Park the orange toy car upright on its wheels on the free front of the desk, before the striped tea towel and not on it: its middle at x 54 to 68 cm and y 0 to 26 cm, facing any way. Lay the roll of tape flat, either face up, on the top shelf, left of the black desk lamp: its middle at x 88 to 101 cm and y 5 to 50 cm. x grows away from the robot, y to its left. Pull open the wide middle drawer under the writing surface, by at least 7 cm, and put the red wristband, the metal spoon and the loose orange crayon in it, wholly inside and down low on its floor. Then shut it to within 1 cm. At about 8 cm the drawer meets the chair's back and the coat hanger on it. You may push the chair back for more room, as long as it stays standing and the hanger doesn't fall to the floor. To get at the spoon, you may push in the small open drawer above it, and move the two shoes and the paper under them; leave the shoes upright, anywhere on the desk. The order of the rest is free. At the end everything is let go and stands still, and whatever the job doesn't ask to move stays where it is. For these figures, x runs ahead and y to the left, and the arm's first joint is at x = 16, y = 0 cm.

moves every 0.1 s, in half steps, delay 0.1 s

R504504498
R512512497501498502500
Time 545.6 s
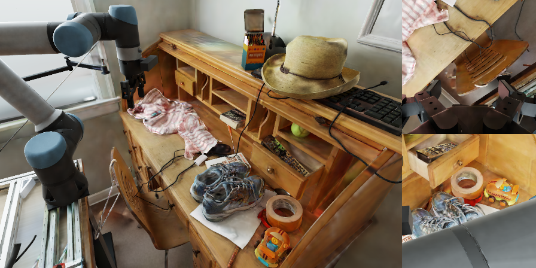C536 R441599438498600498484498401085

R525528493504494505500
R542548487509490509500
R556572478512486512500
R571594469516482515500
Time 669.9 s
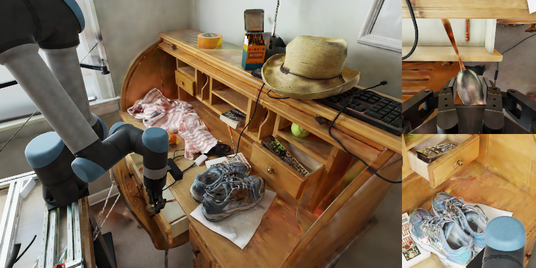C536 R459673380488599492555500416038

R519532522506500493490
R522534523506500493490
R523536525507500492490
R524538526507500492490
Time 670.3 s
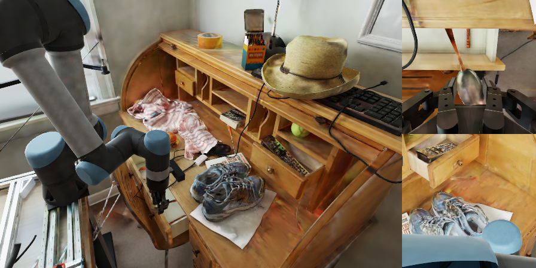C536 R461676382491599494555500416038

R524538526506500490490
R526538527506500490490
R524534526507500492490
R524532526508500489490
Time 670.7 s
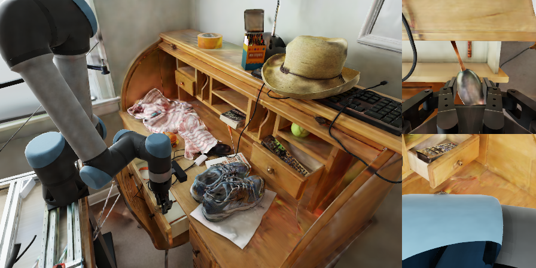C536 R464680385495600496555499416038

R524532528511500486490
R527532529512500483490
R528532531514500482490
R529530533515500480490
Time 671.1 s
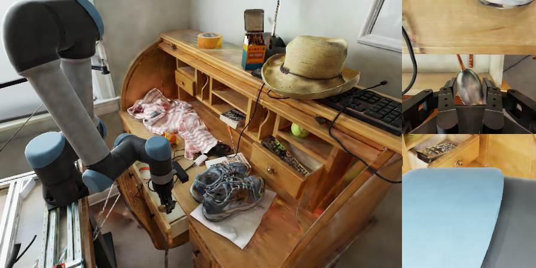C536 R468684388501600500555499416038

R526528527514500482490
R522532523515500480490
R517536516515500480490
R515542513518500476490
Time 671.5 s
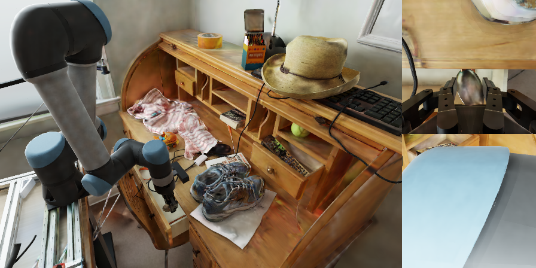C536 R471687392509599505555500416038

R511546510519500474490
R508536507515500480490
R507538506513500481490
R506540504512500483490
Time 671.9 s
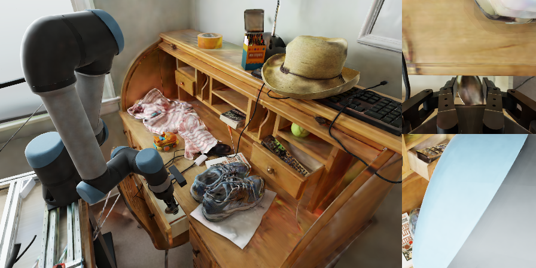C536 R473692393519598512555500416038

R506544504512502483490
R506548504512502483490
R504544505511500486490
R502532504508500489514
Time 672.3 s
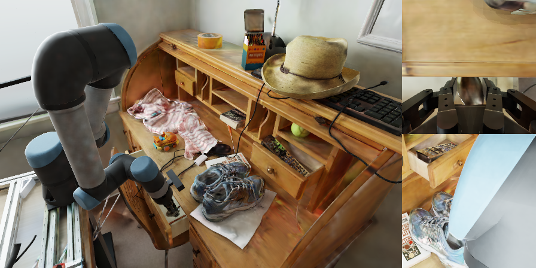C536 R473697393526595516555499416038

R501522502506500493507
R499512503503500496507
R498508501502500499507
R498504501502500499507
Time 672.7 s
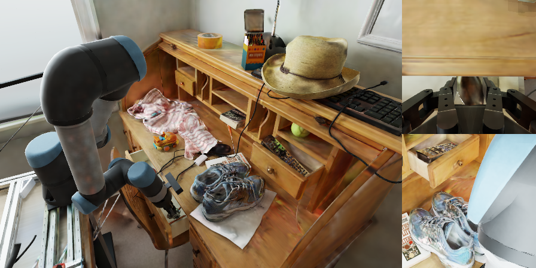C536 R474700394529594518555499416043

hold
hold
hold
hold
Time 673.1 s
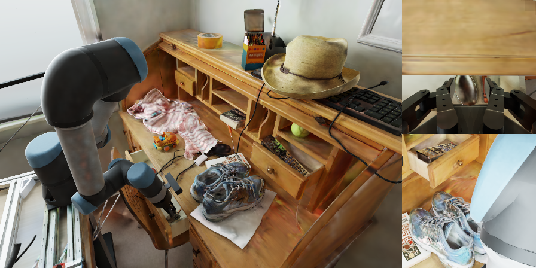C536 R474700394529594519555500416045

hold
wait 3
R496458495491500513500
R489414492483500526500
R483390477486500531500
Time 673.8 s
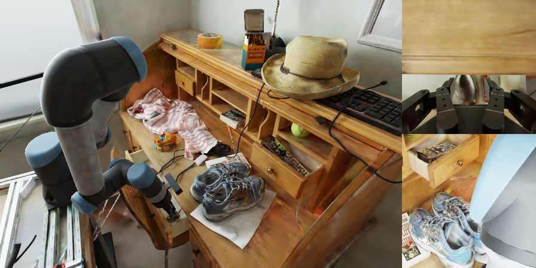C536 R473699394528594519555500416045

R477380465493500532500
R470388446504498531460
R467400429514498529460
R475428441515498522460
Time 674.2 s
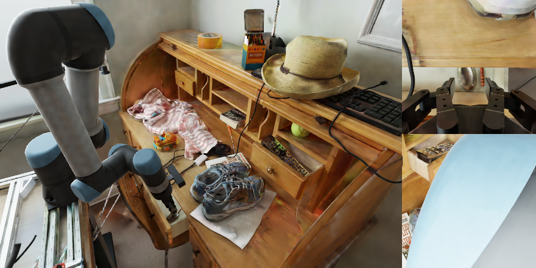C536 R470686390515598516555505416045

R483450455511500515490
R492470473506500508464
R499482485504500503478
R502490490500500500491
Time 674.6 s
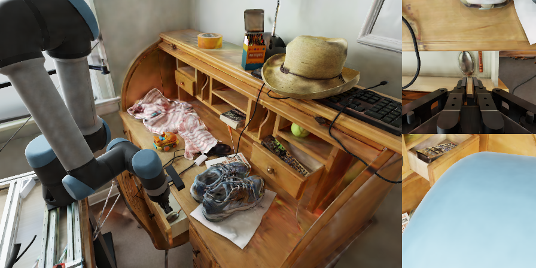C536 R467680385507598521554514417007

R504492494499500498495
R505494496
R504496498
hold
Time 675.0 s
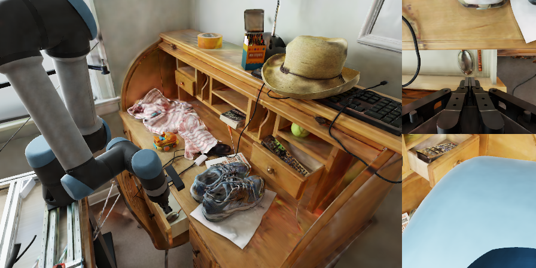C536 R468679384507598521554514417001

hold
hold
hold
hold
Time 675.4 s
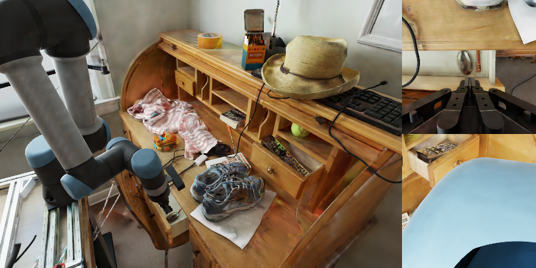C536 R468679383507598521554514417001

hold
R498502501
R490506494504500503499
R482510486509500505499
R476514476511500506499
R471516472513500505499
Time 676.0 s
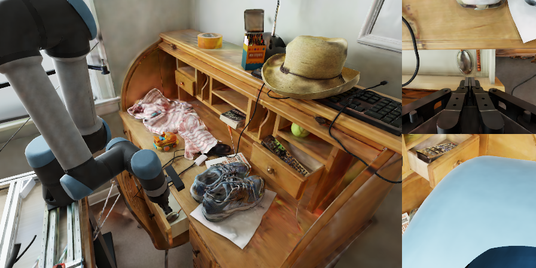C536 R467679383507597522554515417001

R474514473513500505499
R473514471513502505499
R472514469513502505499
R471516467513502505499
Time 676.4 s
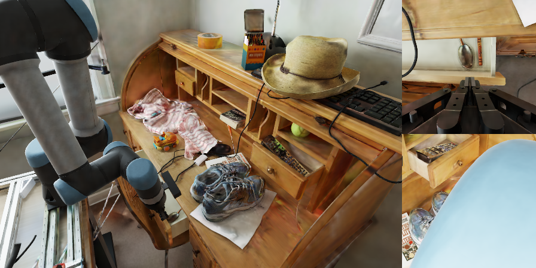C536 R464681380505596527554520418001

R470516465513502505499
R475514470513500505499
R482522475512500503499
R489530481514502502499
